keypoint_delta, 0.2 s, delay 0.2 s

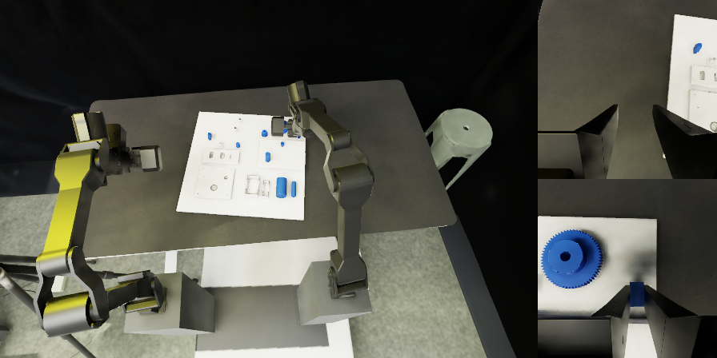R 98 830 615, 1 90 44, 100 1 -4, 9. L -359 683 419, -5 82 57, 100 0 8, 32. Camera 865, 0 88 47, 100 0 0

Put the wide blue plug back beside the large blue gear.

R498500500478501501526500499 L500500500496500500505500500
